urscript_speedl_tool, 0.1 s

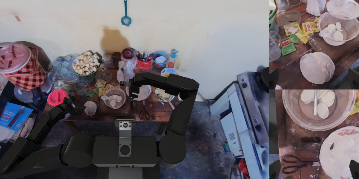R -10 1015 580, -29 96 0, 1 1 100, 99. L -359 991 474, 49 57 66, 80 0 -60, 99. Camera 1219, 1 86 51, 100 -1 0

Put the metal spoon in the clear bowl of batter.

halt
